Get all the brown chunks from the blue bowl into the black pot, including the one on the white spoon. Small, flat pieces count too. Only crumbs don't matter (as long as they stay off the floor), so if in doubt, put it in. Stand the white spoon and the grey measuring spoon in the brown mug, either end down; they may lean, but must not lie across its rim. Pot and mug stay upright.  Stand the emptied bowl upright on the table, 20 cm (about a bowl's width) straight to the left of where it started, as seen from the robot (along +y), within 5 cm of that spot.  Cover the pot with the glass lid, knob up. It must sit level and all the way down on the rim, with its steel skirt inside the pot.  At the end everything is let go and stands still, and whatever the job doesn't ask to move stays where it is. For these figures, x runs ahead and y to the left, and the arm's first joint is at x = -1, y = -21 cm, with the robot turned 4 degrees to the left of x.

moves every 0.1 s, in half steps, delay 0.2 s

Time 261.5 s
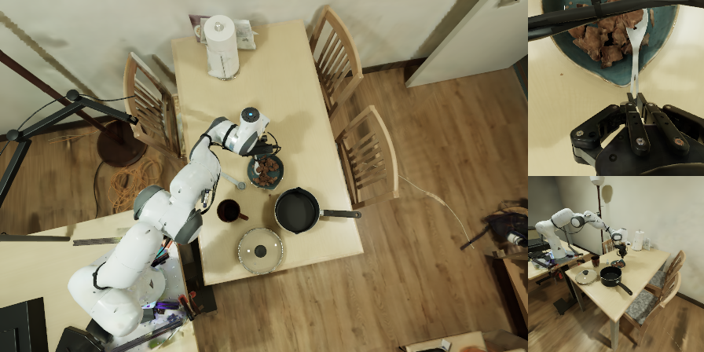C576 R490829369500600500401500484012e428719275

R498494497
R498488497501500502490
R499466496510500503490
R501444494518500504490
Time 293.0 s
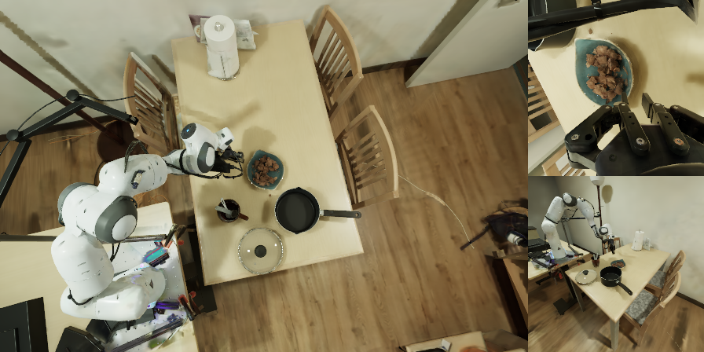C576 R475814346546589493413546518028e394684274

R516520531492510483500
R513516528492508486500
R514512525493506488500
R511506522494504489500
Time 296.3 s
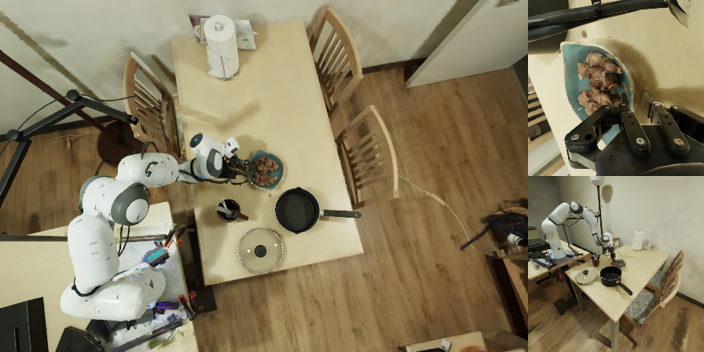C576 R483835341553584488417554515028e395701284

R507514515
R506512511
R505512506
R502506503
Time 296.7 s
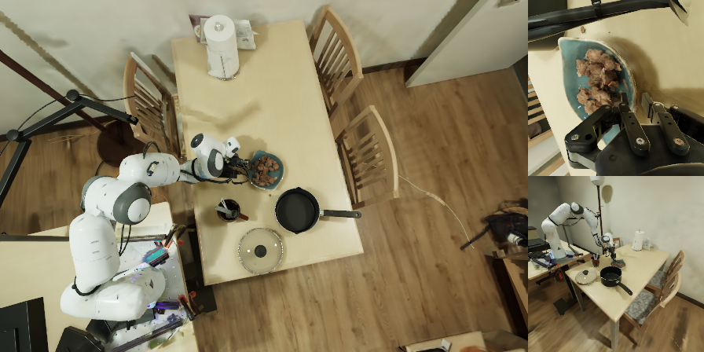C576 R483836343553584490417554514028e396702284

R501502502500500500472
R500498500500500500472
R498498501500500500476
R499498498500500500485
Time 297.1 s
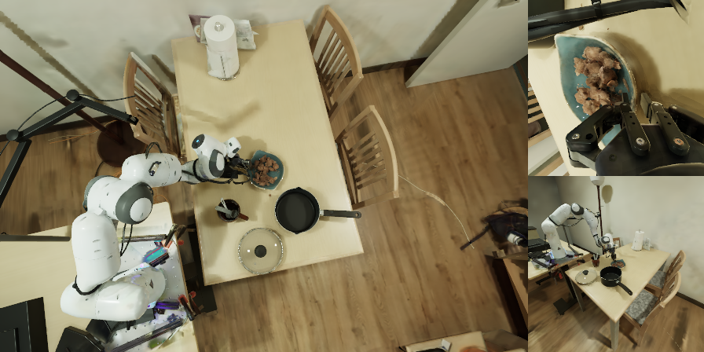C576 R484837343553584491417554514020e396703285

R498498497500500500493
R496498498500500500494
R496498498500500500494
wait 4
R496492498
R496486498
R496464498
R498440497
R498408497
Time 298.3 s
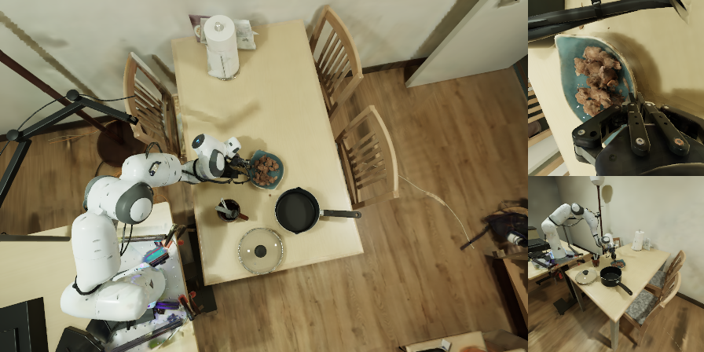C576 R484837344553584491417554514007e396703285

R501382494
R504356489
R507340482494502499494
R520338470493502498494
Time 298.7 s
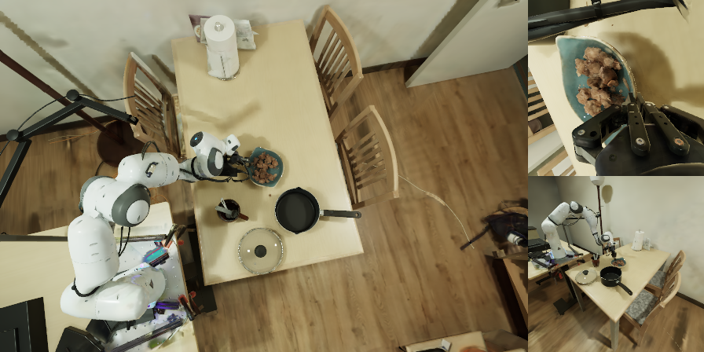C576 R483830346553585493417553515007e396698282

R531342459493502498494
R551376441494504499494
R565408430494504499494
R566438432493504500494
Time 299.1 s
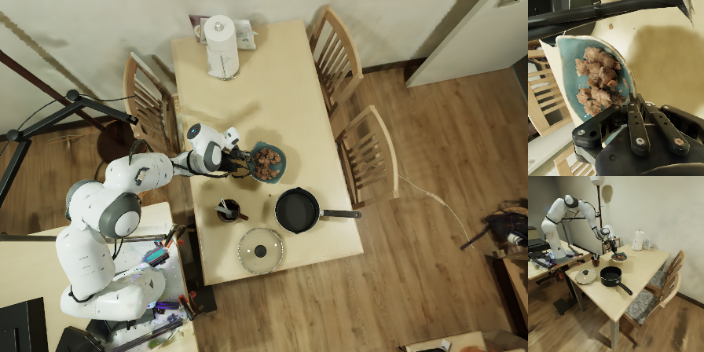C576 R486811345553584493417554516007e395687276

R573466434493504500494
R574478441494504499494
R570484449
R553484467
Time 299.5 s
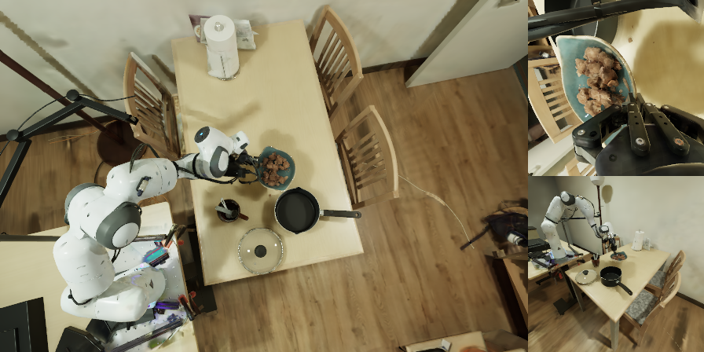C576 R497805335552584489417554518007e399682271

R546490478
R541496484
R540500487500498497494
R542500488
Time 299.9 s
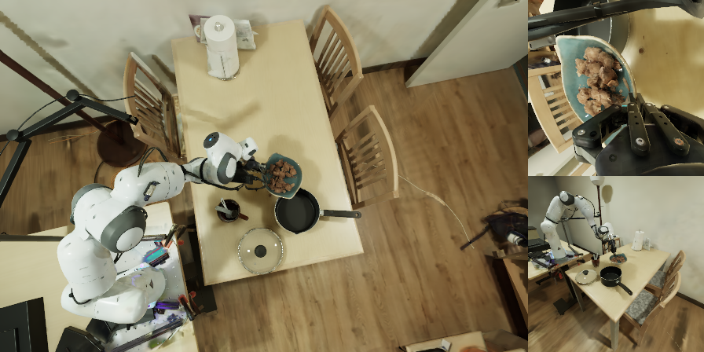C576 R503805329552585488417553519007e402683270

R538498491
R536494495
R535492496
R534490499500498497494
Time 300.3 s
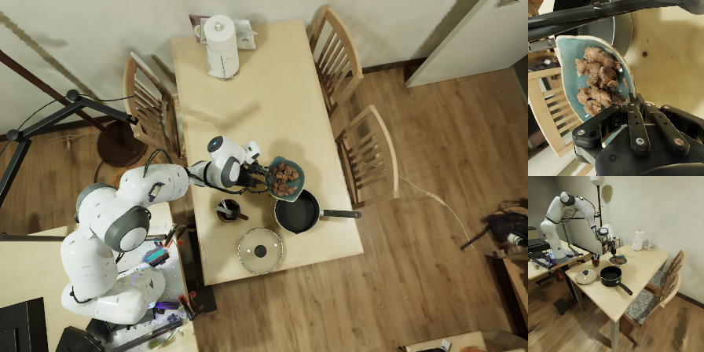C576 R505808327552585488418553519007e404684271

R536490498
R534488502
R529486505
R526484508
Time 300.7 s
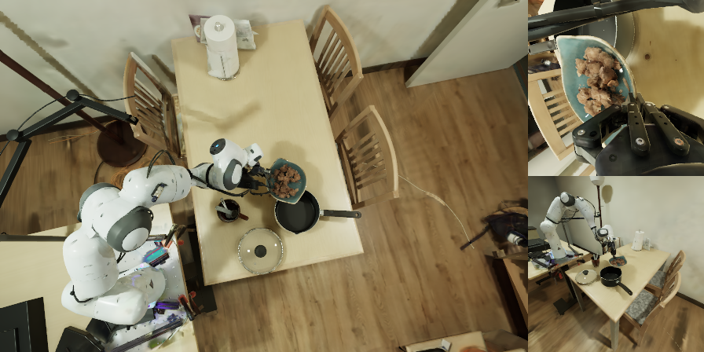C576 R507809325552585487418553519007e405685271

R524482512
R524482512
R523482510
R522486509
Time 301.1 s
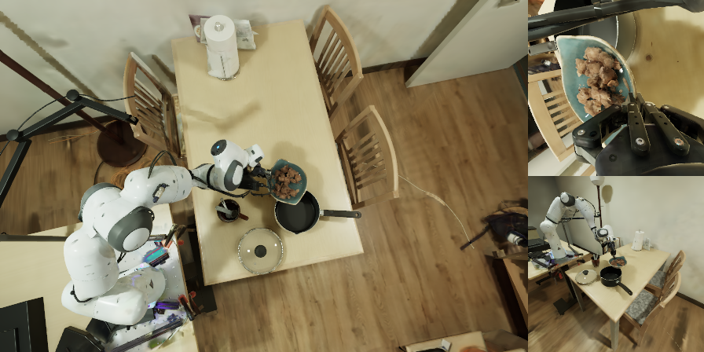C576 R508809325552585488418553519007e406685271

R514490505
R507496502
hold
hold
